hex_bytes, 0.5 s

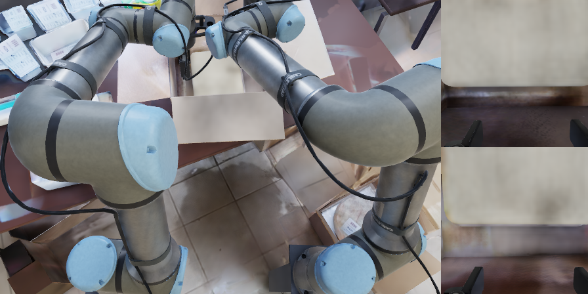R 101 857 665, 2 100 -1, -11 1 99, 87. L -112 856 640, -3 100 -2, 12 -1 -99, 87. Camera 1005, 0 92 39, 100 0 0

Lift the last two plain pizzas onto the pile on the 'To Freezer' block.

7F9811B7A8237D98010007E57EBB707EA7B47F9001
